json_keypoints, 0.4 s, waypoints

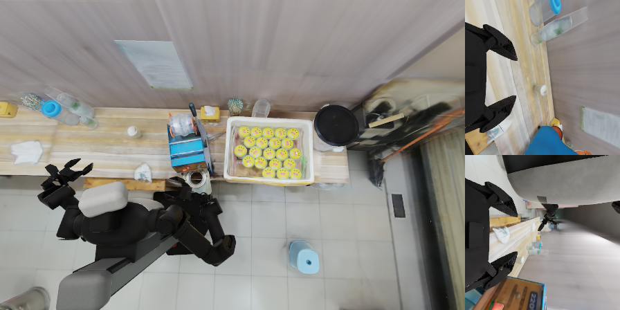R 180 -103 293, 38 93 -2, 93 -38 2, 92. L 377 447 243, 77 -32 -56, -36 -93 3, 92. Camera 90 -529 1456, 22 0 -98, -5 -100 -1
{"right": {"points": [134.9, -214.5, 295.2, 128.0, -82.2, 291.7, 232.1, -124.5, 293.7]}, "left": {"points": [284.9, 484.5, 309.7, 356.6, 394.3, 244.4, 397.3, 499.0, 241.1]}}

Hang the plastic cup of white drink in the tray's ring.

{"right": {"points": [131.7, -210.5, 294.1, 127.2, -78.1, 294.2, 230.6, -122.3, 294.3]}, "left": {"points": [370.6, 422.1, 216.8, 447.3, 333.2, 155.3, 489.5, 437.2, 160.3]}}
